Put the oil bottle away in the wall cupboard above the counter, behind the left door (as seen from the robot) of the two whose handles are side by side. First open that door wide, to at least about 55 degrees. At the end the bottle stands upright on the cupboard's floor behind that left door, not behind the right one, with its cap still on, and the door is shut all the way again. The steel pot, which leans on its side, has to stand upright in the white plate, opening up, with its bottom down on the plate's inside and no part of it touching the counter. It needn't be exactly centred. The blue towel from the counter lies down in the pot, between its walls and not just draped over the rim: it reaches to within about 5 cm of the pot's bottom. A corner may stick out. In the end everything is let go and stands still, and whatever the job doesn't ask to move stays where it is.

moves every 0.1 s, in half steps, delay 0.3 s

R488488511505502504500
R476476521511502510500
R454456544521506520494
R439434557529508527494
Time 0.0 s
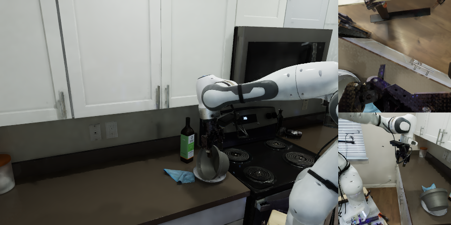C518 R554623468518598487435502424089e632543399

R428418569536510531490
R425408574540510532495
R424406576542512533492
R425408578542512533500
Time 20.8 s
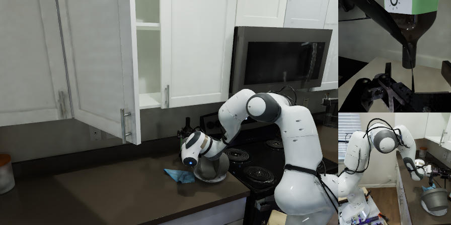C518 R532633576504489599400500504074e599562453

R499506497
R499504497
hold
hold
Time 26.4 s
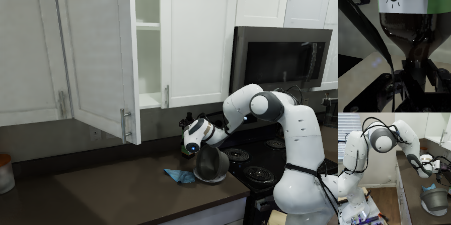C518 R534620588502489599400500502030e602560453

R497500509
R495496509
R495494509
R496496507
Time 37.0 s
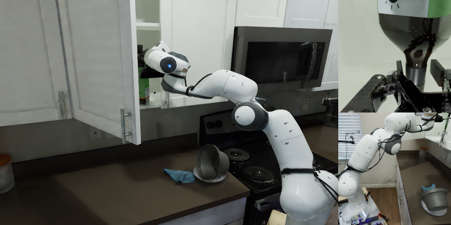C518 R460515558454489588412500453050e580570450

hold
hold
hold
hold
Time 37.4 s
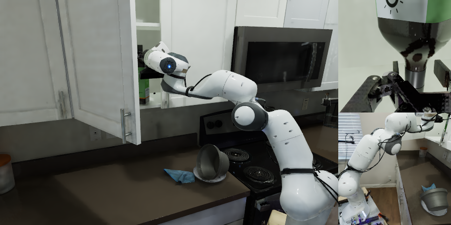C518 R460515559453489588412500453055e580570450

hold
R511502479
R521502456
R537506432
R554510415
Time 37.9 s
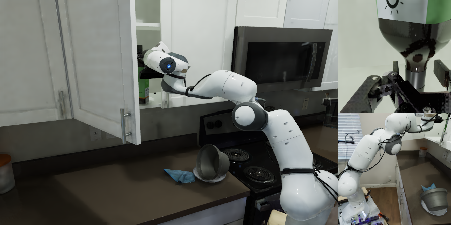C518 R460516559454490588411500454055e580569450

R570516412
R581528409498504493500
R585538408496506492500
R585546408496506492500
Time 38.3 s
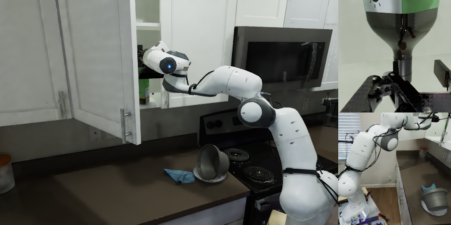C518 R460514550452488587412498452055e585563445

R574546430496506492500
R574550430494506492493
R571554427492508493493
R572556417488508492495
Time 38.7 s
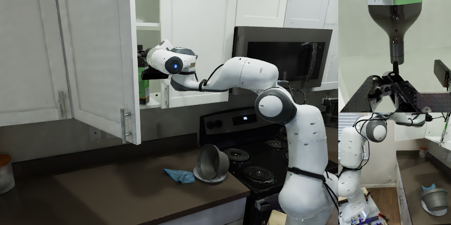C518 R465513537452489587413498451055e595552433

R565550433489508494500
R566548429489508494495
R565552425488508492495
R563556418486508491495
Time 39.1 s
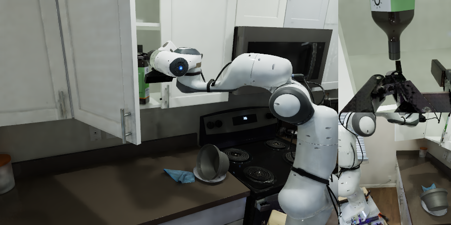C518 R470516526452492587412499452048e601547422

R558548433488508492500
R558548429489508490494
R557550424489508490494
R558554416487508489495
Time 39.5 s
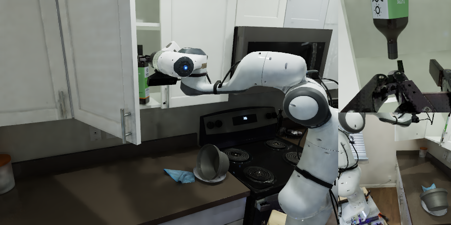C518 R474519515453497588412498453043e607544412

R554548434491508491500
R555548430491508491494
R558548429491506491494
R556552420489506490495
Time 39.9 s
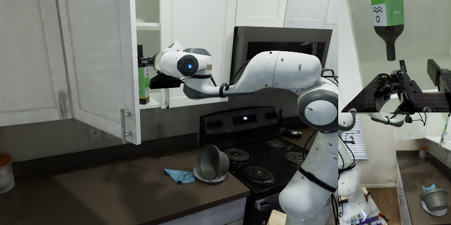C518 R477522504454503589411497454037e612543403

R553546437491506491500
R556544434491508491494
R556546432489508490494
R557550424489506490500
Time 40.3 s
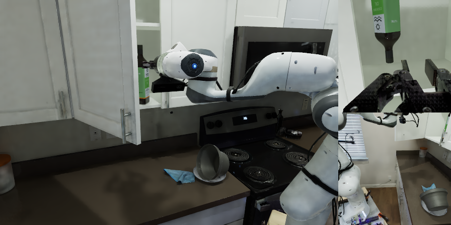C518 R480526492455508589411497455030e617543395

R550544439491506491500
R553544437491506491495
R553546436491506491495
R554548425489506490500
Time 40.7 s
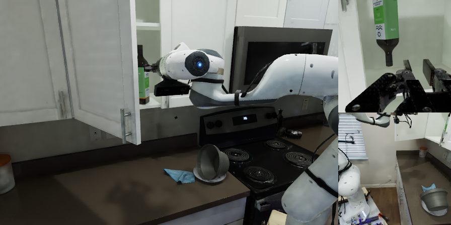C518 R484529481456514589410498456024e622544389

R549542443491506491500
R550542439491506491494
R549544436491506491494
R550548426489506490500
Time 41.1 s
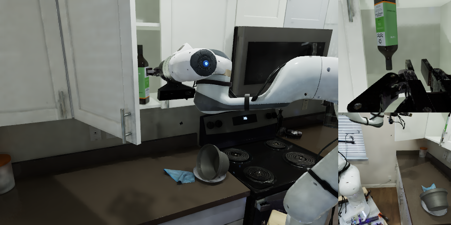C518 R487532470457520588410498457019e627546384

R544542443492506493500
R545540441492506493494
R544542439492506493494
R543544428491506491500
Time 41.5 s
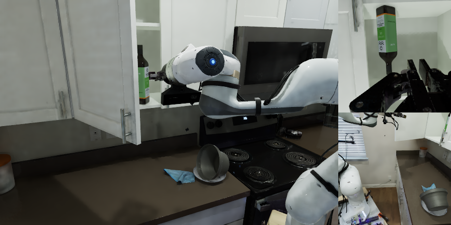C518 R491536458459525587409498458013e632547381

R537538445492504491500
R530536442494504494496
R520536439494504494500
R513540429494504494500
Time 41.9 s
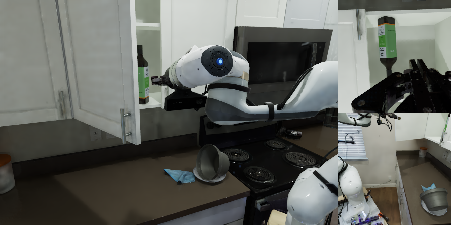C518 R494539447460530587409498459007e636548378

R511532447496504494500
R494524449496502499500
R474518451497502501500
R459518446499502502490
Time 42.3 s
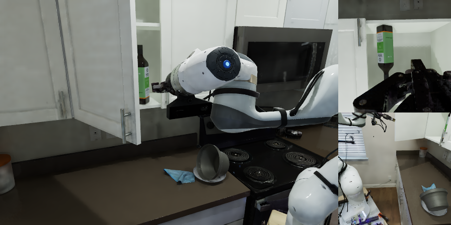C518 R495543435461533586409500458002e638549377

R462516462
R448512472501502503498
R435504480505500504500
R420502480508500507500
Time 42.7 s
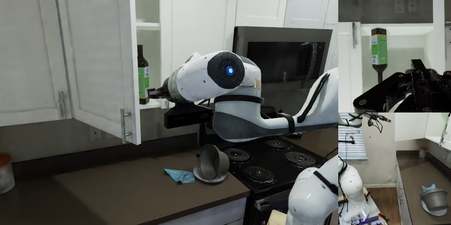C518 R492545424459533585410501456001e636550376

R434502489507502504500
R426502501505502504500
R418498513505500504500
R405498519506500506500
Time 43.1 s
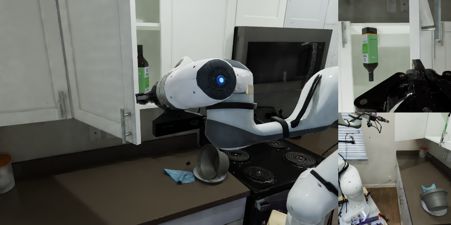C518 R484546417456531584411501454000e629548377

R405502544503500505500
R413504566
R420504583
R442504567
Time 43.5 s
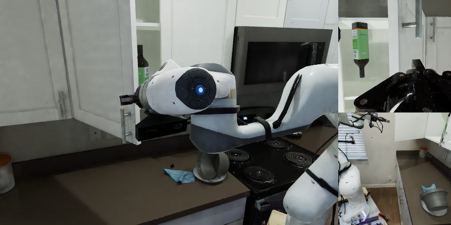C518 R472545416454526585412501452000e620547381

R468506571
R493504578
R520500578
R539502578
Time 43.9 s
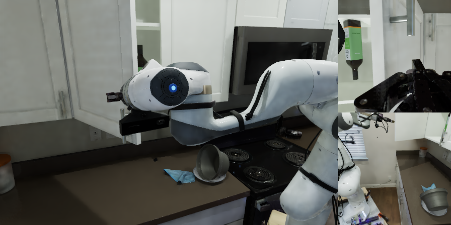C518 R462545425454526585412500452000e610545390

R558508578
R574510582503502497500
R581510586
R580510590501502496500
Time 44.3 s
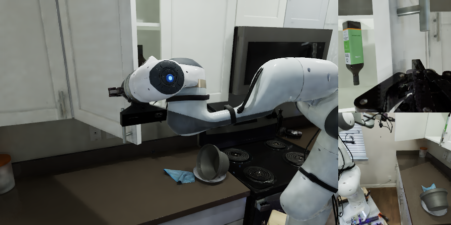C518 R462545436453528584412498452000e610545391

R577514591
R573516592499500496500
R559518570
R556520572497500495500
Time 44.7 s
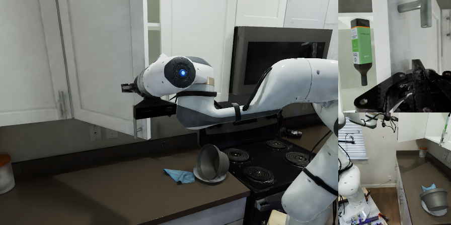C518 R469544447454529584412498452000e617545387

R553520575
R554520584
R547518568497498497500
R545518574
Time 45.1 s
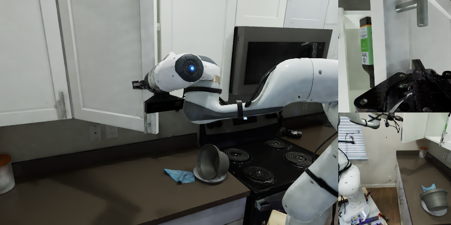C518 R476544459455530584412499453000e621545386

R544518578495498496500
R543518586495498496500
R536518569
R532518574
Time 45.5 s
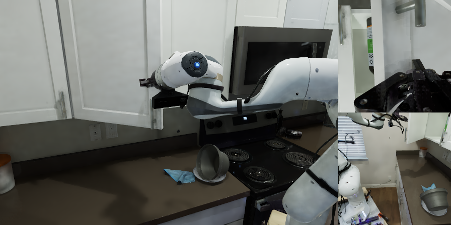C518 R481544470455531584412499453000e623545387

R525520578495496496500
R523520590495496496500
R518520573494496498500
R515518581494496498500
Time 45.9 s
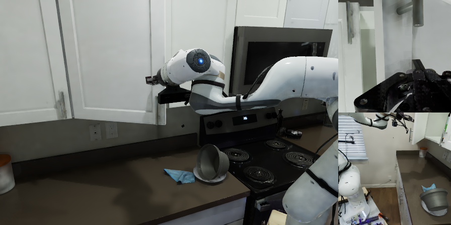C518 R485543481456533584411500454000e623544389

R509514585494496498500
R507508597496496499500
R504504582
R500504589496498499500
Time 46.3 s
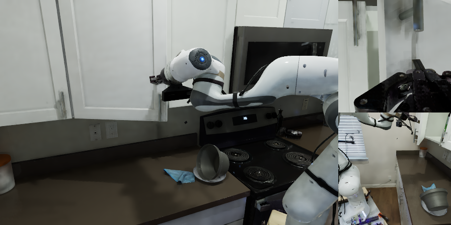C518 R487545492456535583412500453000e622544393

R495504591
R492500601496496499500
R493500584
R489500589496496501500
